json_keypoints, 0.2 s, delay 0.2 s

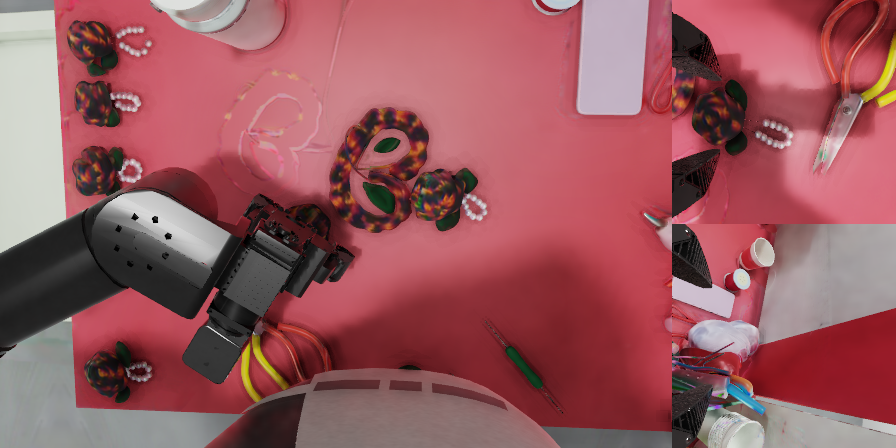R 264 -351 255, 79 18 -59, 23 -97 0, 92. L 147 111 19, 0 0 -100, 55 84 0, 70. Camera 282 -24 870, -15 12 -98, -1 -99 -12
{"right": {"points": [169.9, -373.0, 325.6, 251.4, -296.3, 254.7, 277.0, -405.8, 254.8]}, "left": {"points": [147.9, 111.1, 138.8, 172.0, 148.1, 18.6, 122.8, 73.4, 19.0]}}

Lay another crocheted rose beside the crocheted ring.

{"left": {"points": [142.9, 119.0, 184.3, 169.6, 160.6, 64.2, 111.9, 79.9, 64.4]}}
